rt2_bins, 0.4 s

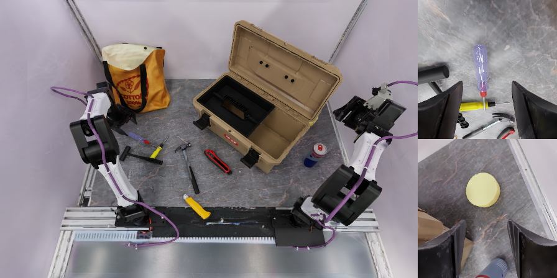R 349 -477 222, 88 -7 -48, -26 -90 -34, 56. L 384 407 71, 15 4 -99, 87 -49 11, 61. Camera -166 9 954, 49 3 -87, 1 -100 -3

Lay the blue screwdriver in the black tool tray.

0 83 130 139 105 142 108 79 128 128 128 128 128 128 69
